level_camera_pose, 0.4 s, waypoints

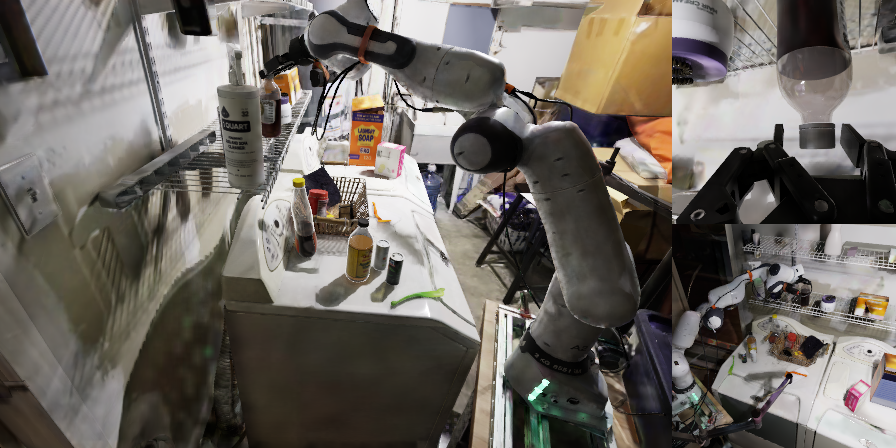R -190 141 1035, -79 50 35, -40 0 -92, 53. Camera 630, 3 53 85, 100 -6 0
R453535509421550535460500408053

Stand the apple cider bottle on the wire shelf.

R465534502420551532462500407053
